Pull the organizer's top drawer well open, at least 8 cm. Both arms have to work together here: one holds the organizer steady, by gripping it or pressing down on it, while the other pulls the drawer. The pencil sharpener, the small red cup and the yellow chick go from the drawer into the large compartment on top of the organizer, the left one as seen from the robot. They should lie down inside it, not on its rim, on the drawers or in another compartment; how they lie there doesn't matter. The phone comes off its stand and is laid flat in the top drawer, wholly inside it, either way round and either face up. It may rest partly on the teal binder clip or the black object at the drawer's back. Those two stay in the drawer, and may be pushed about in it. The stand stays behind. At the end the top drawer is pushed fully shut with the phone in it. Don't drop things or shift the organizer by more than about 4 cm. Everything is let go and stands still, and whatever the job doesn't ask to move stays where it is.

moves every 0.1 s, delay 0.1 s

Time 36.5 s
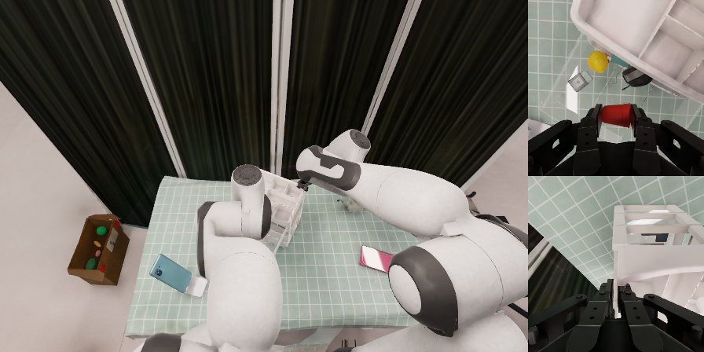C552 R529704407462590520455501411005e571597290 L485709368498599513600501507032e482601251

R501504498 L513481495501503497490
R501504498 L513484496501503497490
R501504498 L512485497501503497490
R501504498 L509486498501503497490
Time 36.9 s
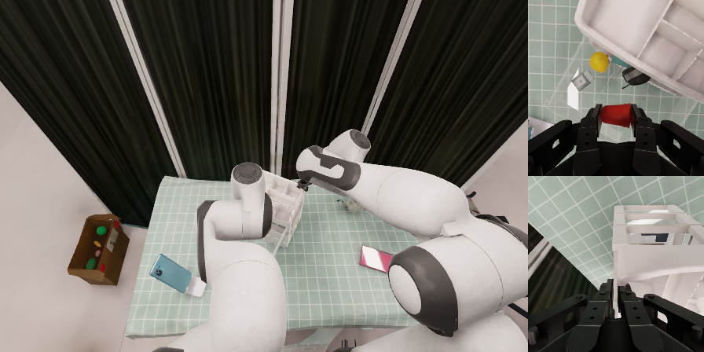C552 R529704407462590520455501411005e571597290 L485706368498599514600501506032e483602247

R501504498 L506488499
R501504498 L503493500
R501504498 L501497500
R501504498
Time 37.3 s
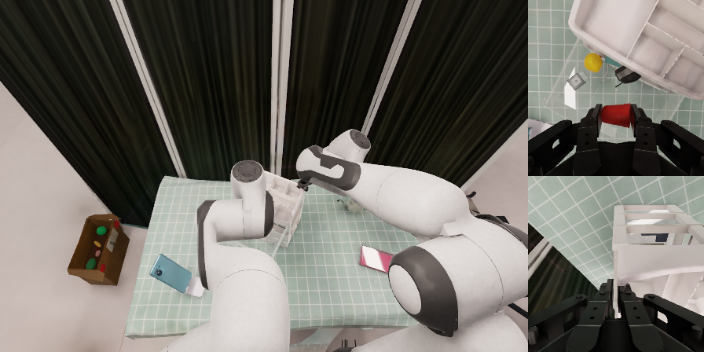C552 R529704407462590520455501411005e571597290 L487702367501599515600499504032e484603245

R501504498 L500502500
R501504498 L500503501
R501504498 L500502501
R501504498 L500502501
R501504498 L500502501
R501504498 L500502501
R501504498 L500502501
R501504498 L499502501
R501504498
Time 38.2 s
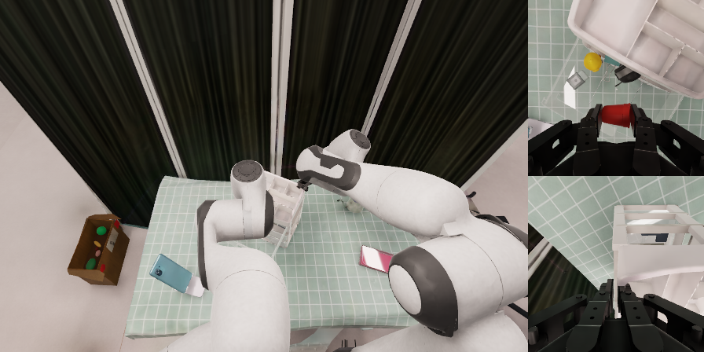C552 R529704407462590520455501411005e571597290 L488703367501599515600499504032e484603245

R501504498
R501504498
R501504498 L499499502
R501504498 L499499502
R501504498 L500498510501508502490
R501504498 L501497518501516503490
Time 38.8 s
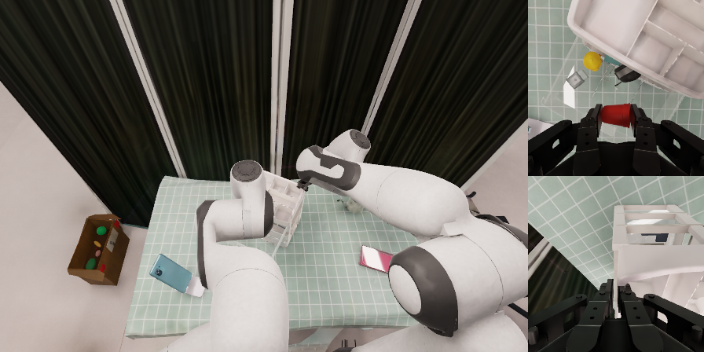C552 R529704407462590520455501411005e571597290 L488703367501599514600498503032e483602245

R501504498 L502497525502522505490
R501504498 L504498530502525505490
R501504498 L505499532501527505490
R501504498 L507500532501528505490
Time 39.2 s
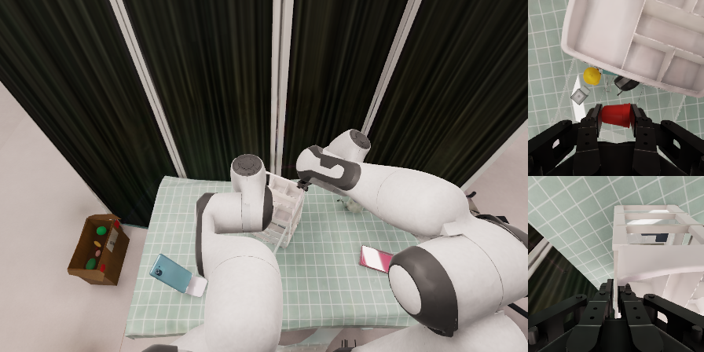C552 R529704407462590520455501411005e571597290 L487701372500599516599502484032e481601250

R501504498 L508500532501528505490
R501504498 L509500532501528505490
R501504498 L509499532501528505490
R501504498 L509499532501529504490
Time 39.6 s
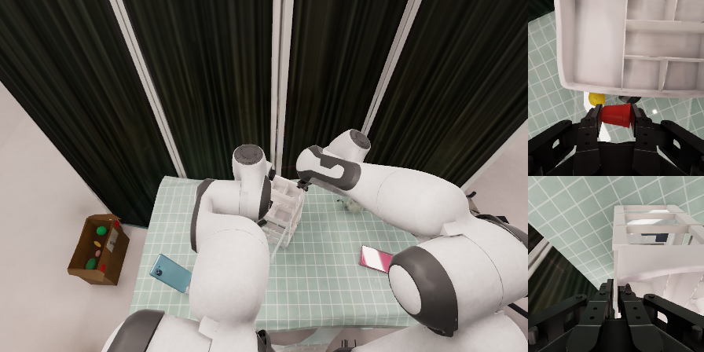C552 R529704407462590520455501411005e571597290 L487701381500599517590508458032e476598259

R501504498 L509498532501529504490
R501504498 L510499532501529504490
R501504498 L510499532502529504490
R501504498 L511499532502529504490
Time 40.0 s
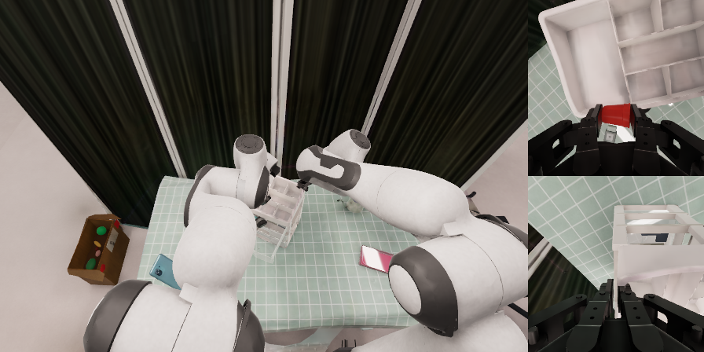C552 R529704407462590520455501411005e571597290 L487700389499598517575512435032e470596268

R501504498 L512499532502529504490
R501504498 L512498532501528504490
R501504498 L512498532501528503490
R501504498 L512498532501529503490
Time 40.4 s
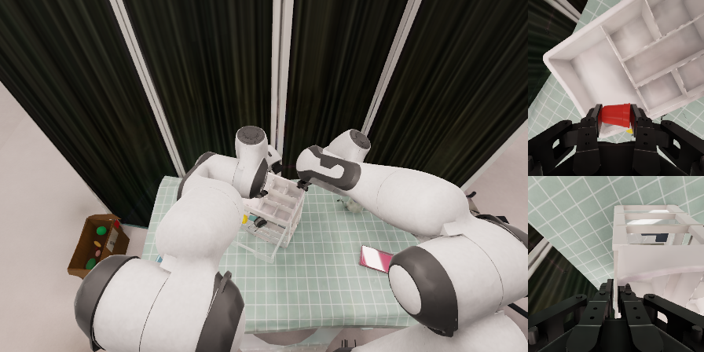C552 R529704407462590520455501411005e571597290 L488699397499598519554516417032e463596277

R501504498 L512499531501529503490
R501504498 L512500529501529503490
R501504498 L512506525501525503490
R501504498 L512512521500521502490
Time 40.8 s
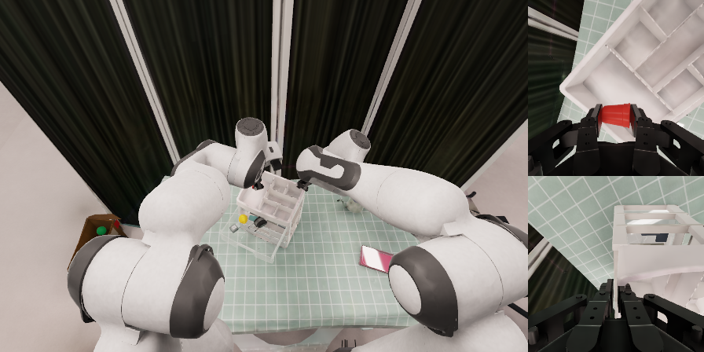C552 R529704407462590520455501411005e571597290 L488699405500598520529519406032e455597286

R501504498 L512525514500514501490
R501504498 L513536509500509500490
R501504498 L513534506500506500490
R501504498 L513528504500503499490
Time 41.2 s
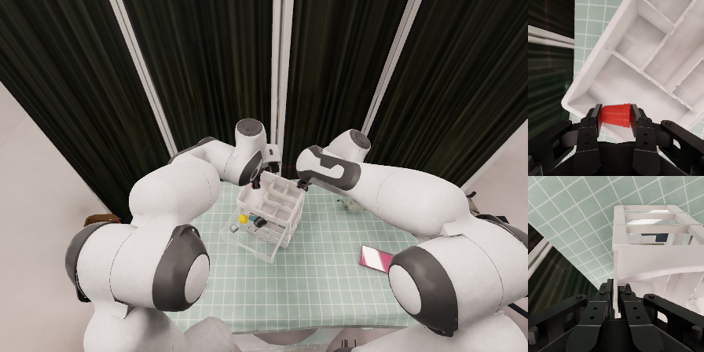C552 R529704407462590520455501411005e571597290 L488705409501598519515519403032e449600293

R501504498 L512519502
R501504498 L510511503
R501504498 L509504503
R501504498 L508501502503500501490
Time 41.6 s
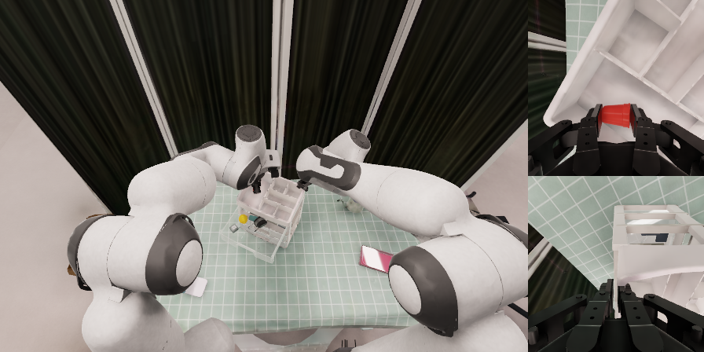C552 R529704407462590520455501411005e571597290 L489712409503598517513517402032e445602298

R501504498 L508499502503500501514
R501504498 L508499502503499501508
R501504498 L508499501503499501508
R501504498 L507499501
